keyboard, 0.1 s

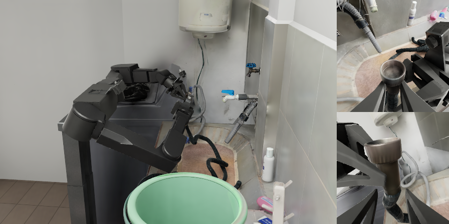R 79 620 1798, 11 -5 99, 90 43 -8, 43. L 88 575 1795, 68 58 -44, -54 0 -84, 21. Base. Camera 834, 0 34 94, 100 0 0

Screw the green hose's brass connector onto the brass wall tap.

R> a1 x43 L> x21
